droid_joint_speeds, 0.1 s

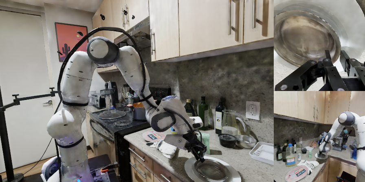R joints -16 17 -5 -139 -1 181 -23, 554 -215 -8, 38 -17 -91, 0 98 -18, 24. Camera 32 -665 411, 41 90 -11, 90 -42 -6

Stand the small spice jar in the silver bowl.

[-0.22, -0.36, 0.47, 0.12, 0.32, -0.58, -0.47, 0.61]
